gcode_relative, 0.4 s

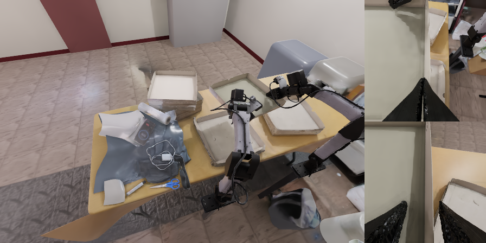R 433 -209 286, 69 9 -72, 13 -99 1, 52. L 291 50 302, 10 -76 -64, -99 -14 1, 3. Camera -122 567 950, 60 -18 -78, -30 -95 0

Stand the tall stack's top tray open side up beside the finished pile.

T1 G91 G1 X-0.2 Y-0.2 Z-0.4
T2 G91 G1 X0.0 Y0.4 Z0.3 A0.0 B0.0 C0.0 S0.0
